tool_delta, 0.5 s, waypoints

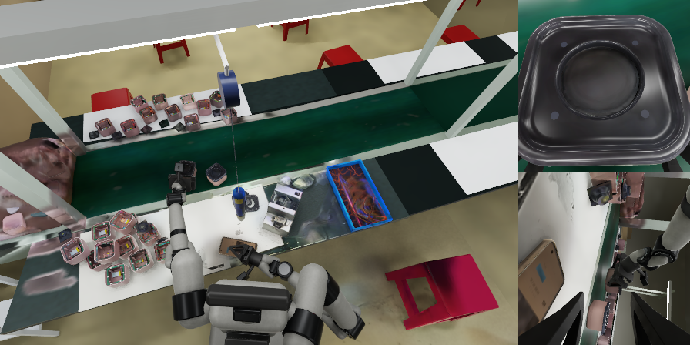R -90 1212 345, -89 18 41, -19 -98 2, 39. L -349 1255 721, 9 61 79, 99 0 -11, 83. Camera 1304, 1 86 51, 100 -2 0

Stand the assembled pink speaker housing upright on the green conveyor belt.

R500500500500500500501 L503517521515496488490
